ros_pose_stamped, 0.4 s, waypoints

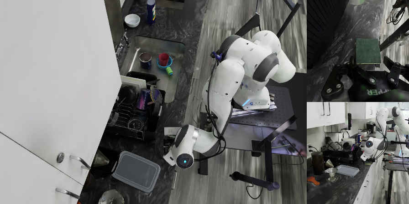R 397 314 13, 7 -58 -81, -99 -12 0, 88. Camera 472 771 1187, 6 -50 -86, -99 -12 0
pose: {position: {x: 0.3972, y: 0.3139, z: 0.0128}, orientation: {x: 0.712, y: -0.631, z: 0.231, w: 0.204}}
gripper: {position: 0.0878}

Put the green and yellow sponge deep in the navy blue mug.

pose: {position: {x: 0.3975, y: 0.3147, z: 0.0149}, orientation: {x: 0.712, y: -0.630, z: 0.233, w: 0.204}}
